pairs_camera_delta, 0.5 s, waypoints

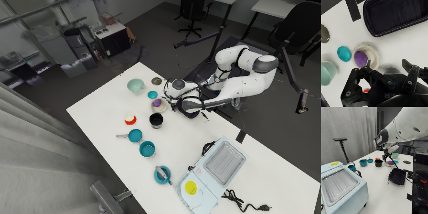R 76 -12 1004, -7 32 94, 48 84 -25, 88. Camera 990, -1 -53 -85

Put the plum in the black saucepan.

position x=-66 y=-44 z=+47 rotation rx=+6.9 ry=-16.6 rz=-10.7 grip=-1
